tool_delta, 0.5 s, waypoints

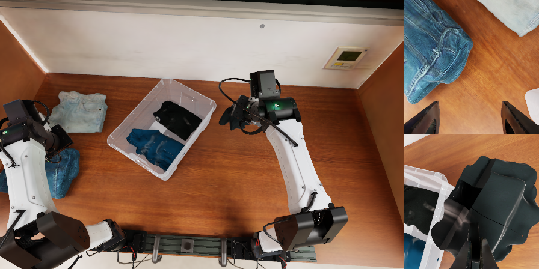R 149 613 398, -11 84 54, 92 29 -26, 7. L -452 663 290, -27 91 30, 74 0 68, 50. Camera 893, 2 89 45, 100 -2 0

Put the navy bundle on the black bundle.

R484304553525512475493 L500500500500500500499
